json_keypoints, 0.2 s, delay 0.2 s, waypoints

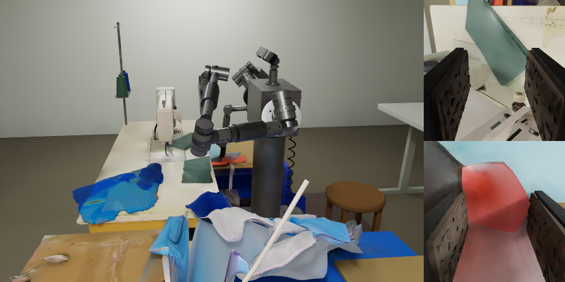R 119 -523 33, 10 -1 -100, -33 -94 -3, 34. L 290 22 492, 0 -70 -71, 0 71 -70, 31. Camera 429 1714 951, -10 -93 -34, -99 11 0
{"right": {"points": [107.2, -522.6, 152.4, 127.5, -497.9, 33.7, 109.9, -548.5, 32.2]}, "left": {"points": [290.1, 106.2, 577.9, 290.1, 40.1, 474.6, 290.2, 4.1, 510.0]}}

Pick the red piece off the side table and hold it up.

{"right": {"points": [109.6, -521.0, 215.1, 127.4, -496.2, 96.3, 115.8, -545.4, 95.0]}, "left": {"points": [289.3, 106.7, 576.3, 289.5, 41.3, 472.5, 289.9, 5.1, 507.6]}}
